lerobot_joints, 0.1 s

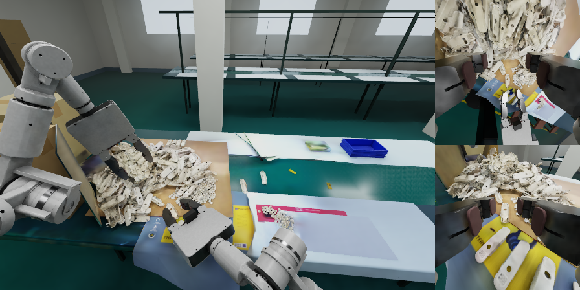R joints 121 -96 -134 -104 5 65 14, 509 166 60, 72 57 -41, 62 -79 -1, 60. L joints -154 -84 111 -90 -42 128 -79, 627 332 172, 21 -20 -96, 57 -77 29, 101. Torso joints 172. Base. Camera 57 -1 662, 83 0 -55, 0 -100 0
{"right_j1.pos": 120.7, "right_j2.pos": -95.9, "right_j3.pos": -134.2, "right_j4.pos": -104.3, "right_j5.pos": 4.6, "right_j6.pos": 65.0, "right_j7.pos": 13.6, "right_grip.pos": 60, "left_j1.pos": -153.8, "left_j2.pos": -84.4, "left_j3.pos": 111.3, "left_j4.pos": -89.8, "left_j5.pos": -41.7, "left_j6.pos": 127.8, "left_j7.pos": -79.2, "left_grip.pos": 99, "t1.pos": 172.3, "forward.pos": 0.0, "left.pos": 0.0, "turn_left.pos": 0.0}

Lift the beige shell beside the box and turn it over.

{"right_j1.pos": 121.4, "right_j2.pos": -95.9, "right_j3.pos": -134.2, "right_j4.pos": -102.7, "right_j5.pos": 5.2, "right_j6.pos": 63.8, "right_j7.pos": 13.5, "right_grip.pos": 56, "left_j1.pos": -153.8, "left_j2.pos": -84.4, "left_j3.pos": 111.3, "left_j4.pos": -89.8, "left_j5.pos": -41.7, "left_j6.pos": 127.8, "left_j7.pos": -79.2, "left_grip.pos": 99, "t1.pos": 172.3, "forward.pos": 0.0, "left.pos": 0.0, "turn_left.pos": 0.0}
